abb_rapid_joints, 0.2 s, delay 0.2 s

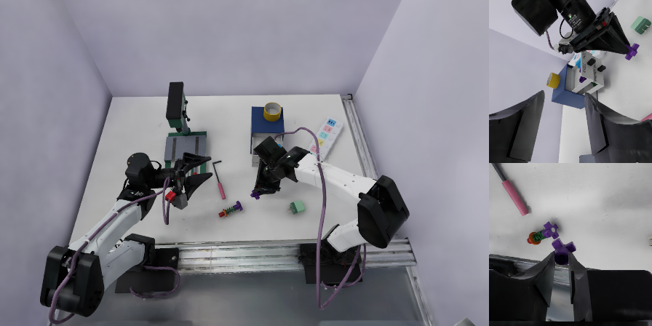R joints 42 83 58 -43 -3 55, 204 -71 115, 26 28 -92, -17 -93 -33, 18. L joints -14 55 23 29 72 65, 219 92 244, 7 -100 -1, -48 -2 -88, 55. Camera -184 -2 954, 51 -2 -86, -3 -100 1
T_ROB_R: MoveAbsJ [42.3,82.5,57.7,-42.9,-2.5,55.4], vmax, fine, tool0;
T_ROB_R: g_MoveTo 18.3;
T_ROB_L: MoveAbsJ [-14.4,55.3,22.6,29.0,71.6,64.9], vmax, fine, tool0;
T_ROB_L: g_MoveTo 55.5;

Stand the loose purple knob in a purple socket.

T_ROB_R: MoveAbsJ [33.3,83.2,64.9,-41.4,-29.6,47.3], vmax, fine, tool0;
T_ROB_R: g_MoveTo 0.0;
T_ROB_L: MoveAbsJ [-17.5,64.4,18.7,50.0,74.2,80.0], vmax, fine, tool0;
T_ROB_L: g_MoveTo 56.3;
